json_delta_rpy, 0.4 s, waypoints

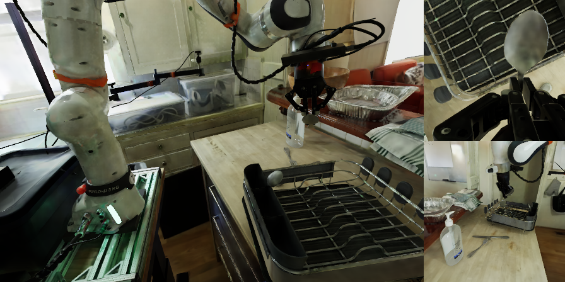R 594 -13 268, -4 -34 -94, -87 47 -13, 8. Camera 282 -544 507, 5 90 -44, 99 -11 -11

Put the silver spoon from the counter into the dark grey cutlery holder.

{"arm": {"position": {"x": -90.5, "y": -135.4, "z": 57.8}, "rotation": {"roll": -12.6, "pitch": 11.2, "yaw": 12.5}, "grip": 0.00}}
